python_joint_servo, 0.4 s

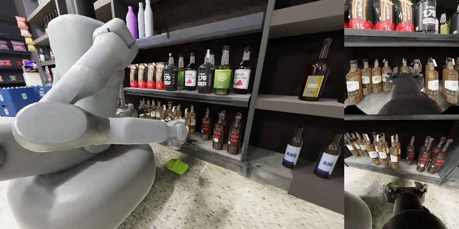R joints -107 76 56 114 8 -14 -32, 300 -342 127, 78 20 -59, 27 -96 3, 97. L joints 75 -74 -7 -98 -6 -14 -18, 513 107 240, 99 -14 3, -14 -99 0, 48. Camera -320 -655 517, 79 54 -29, 56 -83 0
right.servo_j([-1.874, 1.328, 0.979, 1.996, 0.142, -0.249, -0.558])
right.gripper.move(0.097)
left.servo_j([1.305, -1.292, -0.116, -1.709, -0.111, -0.240, -0.316])
left.gripper.move(0.048)

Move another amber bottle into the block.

left.servo_j([1.281, -1.297, -0.025, -1.695, -0.097, -0.237, -0.384])
